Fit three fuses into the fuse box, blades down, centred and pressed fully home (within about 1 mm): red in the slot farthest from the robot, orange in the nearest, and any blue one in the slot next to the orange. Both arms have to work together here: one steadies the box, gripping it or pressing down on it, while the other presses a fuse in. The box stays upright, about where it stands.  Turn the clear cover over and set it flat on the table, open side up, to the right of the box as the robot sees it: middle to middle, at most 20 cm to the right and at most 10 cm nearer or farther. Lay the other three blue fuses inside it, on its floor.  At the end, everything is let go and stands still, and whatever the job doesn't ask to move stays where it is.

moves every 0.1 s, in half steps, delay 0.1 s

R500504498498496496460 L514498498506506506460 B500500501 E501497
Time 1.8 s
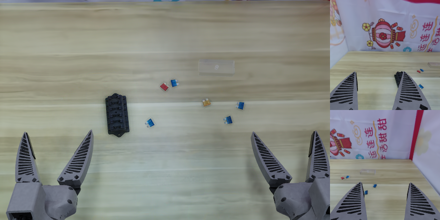C574 R568667289497542591600500503119e561645132 L451663289496543590600502503118e446645130 E500533

R498506498494494492460 L528496497514510512460
R498512496490490488460 L544498493521518521460
R500512496490486484460 L556498489527526525460
R504514494488484482469 L562502486527532531460
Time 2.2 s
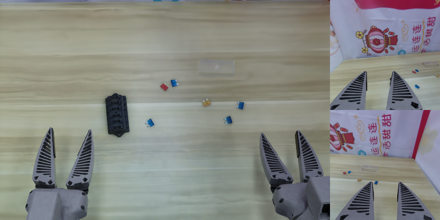C574 R567670288494546588599495509055e564645134 L459660289502532595599512494055e443646125 E500533

R506514494489484480493 L564504482527534535480
R508514494489484478500 L565500480525536535500
R508514494487484480500 L563502478525538535500
R510512494487484480500 L561500474523538537500
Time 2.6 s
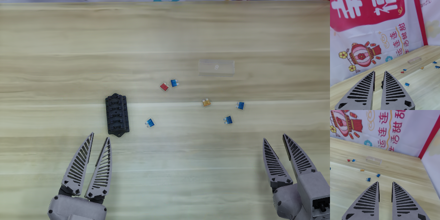C574 R565674286490555583596483523035e573643138 L475659286521515597589537475024e434645119 E500533

R512510494489482480500 L559500469521540537500
R512510490489482480500 L557496469519540536500
R514510490489484480500 L553496467519540536500
R512508488489484480500 L553496463519542536500
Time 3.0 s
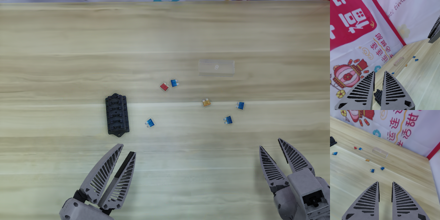C574 R564678283487564575589474538035e582639142 L488660279545510589567562459024e424640121 E500533

R512506488489482480500 L549496461517542536500
R512506486488482482500 L547494459517540536500
R514504486488482482500 L545494459517540536500
R512504482488482482500 L541498455517542536500
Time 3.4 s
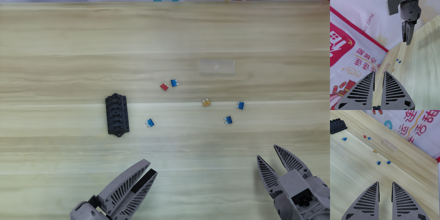C574 R564681279485573567578467553035e590634147 L501660270566515574535580452024e417632128 E500533

R514500484488484482500 L537496455517542536500
R514500482488484482500 L533498455517542538500
R513498480488482484500 L531498455517540538500
R513496478488482484500 L527496455517540536500
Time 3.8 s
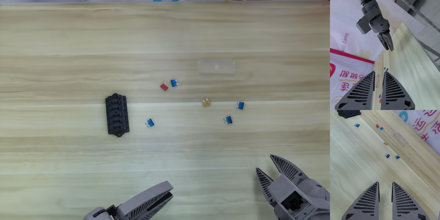C574 R563685273486581557566465567035e597628151 L510663258580528553498590456024e414622137 E500533

R513494480488482484500 L525498455515540536500
R511492478488480486500 L521500457515540538500
R511490478488480486500 L521498457515540538500
R511490476488480486500 L519498458515540538500
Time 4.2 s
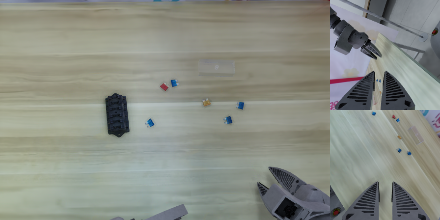C574 R564687266487588545551467579035e602621154 L515666247582546533462588470024e415612147 E500533

R507490476486480486500 L519498460517540538500
R507490474486480488500 L517498462515540538500
R507488474488480488500 L515500460515540538500
R509490470488480488500 L513498464515540538500
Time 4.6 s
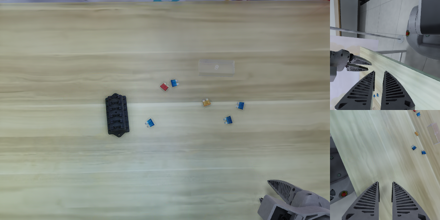C574 R564688258489594533536473589035e605614157 L518669237573567515434574493024e420602157 E500533

R507490466486480490500 L511500466515540538500
R507488466486478490500 L509500470515540538500
R507490466486478490500e518450514 L509500470515540540500e555420545
R507490466486478492500e518446514 L507500474513538540500e561414542
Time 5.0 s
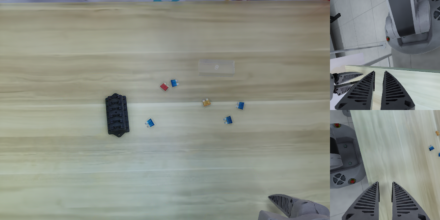C574 R565689248493598520519482596035e607608159 L519673228553584503417552520024e429591166 E500533

R509476474488478494500 L506486484515538538500
R507482466486478494500 L508490482515538538500
R505492460484478494500 L511496476515540538500
R507492468488480496500e510460508 L509498478513536534500e576434514
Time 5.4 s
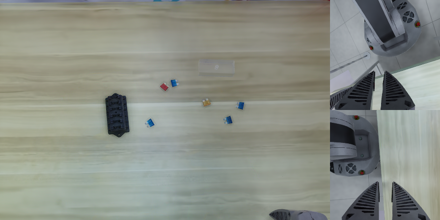C574 R566688239495600507503493600035e610600161 L518675223527596501415524547024e443578173 E500533

R505492472490482496500e510456508 L509498480513532530500e570434508
R504482488494488498500 L506488496513522522500
R500486490496490500500 L510490498510516516500
R498496492496494500500 L506496498504508508500
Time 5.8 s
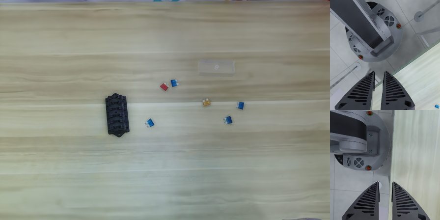C574 R568687234497600500492500600035e611595162 L518676219508600505423503564024e455568174 E500533

R498498496e500484504 L504496498e510484498
Re502486504 Le502486498
R498492508 L502494504
R498494504
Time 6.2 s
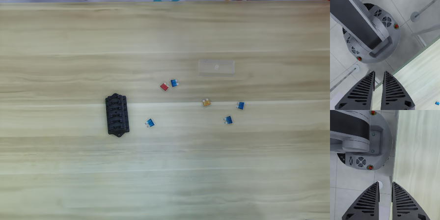C574 R568687232498600498490502600035e611593163 L518676219505600505424501566024e458566174 E500533

R498496502
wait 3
B505501501
B510503503
B514504504
B518506504
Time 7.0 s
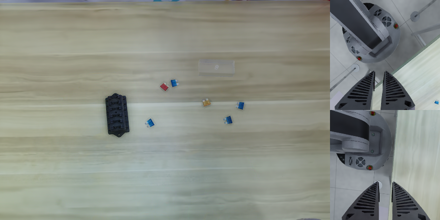C574 R567687233498600499490501600035e611593164 L518675220505600505424501565024e458566175 E500533

B520507504
B521508504
B522508504
B522508504
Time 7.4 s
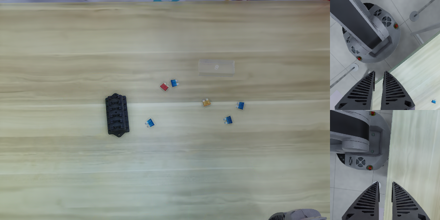C574 R565687238498600499489501599035e609593168 L516675224505600505424501565024e456566178 E500533

B522508505
B522507505
B522507505
B521507504
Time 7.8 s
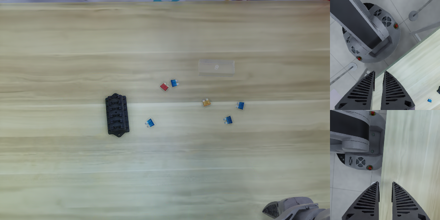C574 R563687243498600498488501599035e608593174 L514675228505600506423501564024e454566183 E500533

B521508504
B521508504
B521508504
B522508504
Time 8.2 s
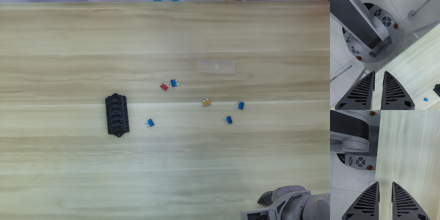C574 R560687248498600498488501599035e606593179 L512675233505600506423501564024e453566187 E500533

B522508505
B522508505
B522507505
B522507505
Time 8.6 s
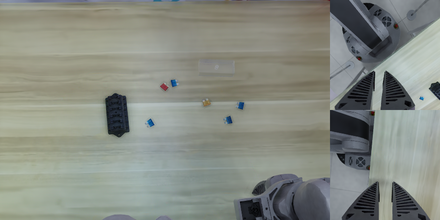C574 R558687253498600498487501599035e604593185 L509675237505600506422501563024e451566191 E500533

B521507504
B521508504
B521508504
B522508504
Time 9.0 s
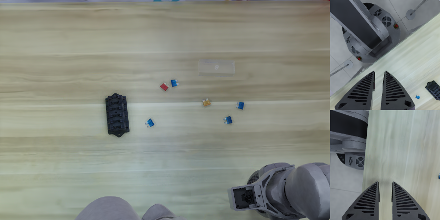C574 R555687258498600498486501599035e602593190 L507675242505600506422501562024e449566195 E500533

B522508504
B522507505
B522507505
B522507505
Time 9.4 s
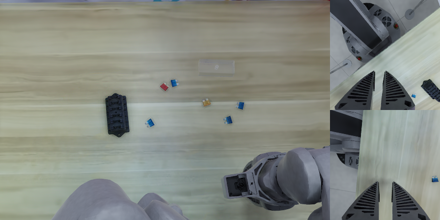C574 R553687263498600498485501599035e600593195 L505675247505600506421501561024e447566199 E500533

B521508504
B521508504
B521508504
B521508504
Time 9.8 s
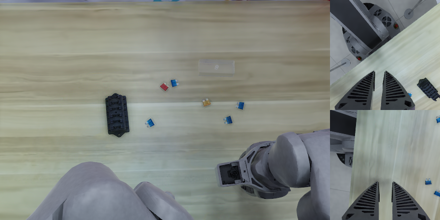C574 R550687268498600498484501599035e598593201 L502675251505600506421501561024e444566203 E500533

B522507504
B522507505
B522507505
B522508504
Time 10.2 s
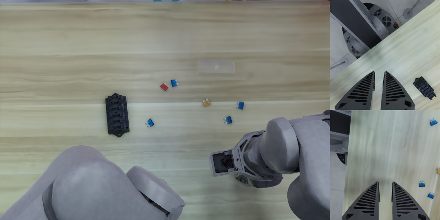C574 R547687273498600498483501599035e596593206 L500675255505600506420501560024e442566207 E500533

B522508504
B522508504
B521508505
B521507505
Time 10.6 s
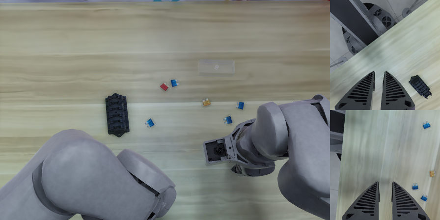C574 R545687278498600498482501598035e594593211 L497675260505600506420501559024e440566211 E500533

B521507505
B521507504
B522507504
B522508504
